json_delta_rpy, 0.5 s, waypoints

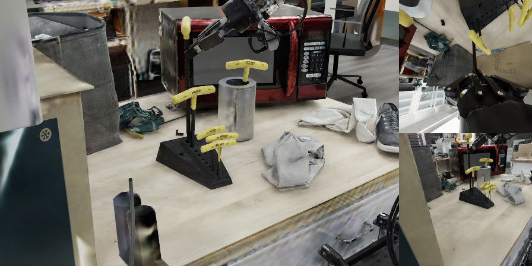R 597 146 269, 45 64 -62, -81 59 1, 12. Camera -276 772 533, 74 -55 -40, -60 -80 0

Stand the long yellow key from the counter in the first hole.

{"arm": {"position": {"x": 1.8, "y": 1.5, "z": -11.2}, "rotation": {"roll": -0.1, "pitch": -0.1, "yaw": 0.1}, "grip": 0.00}}
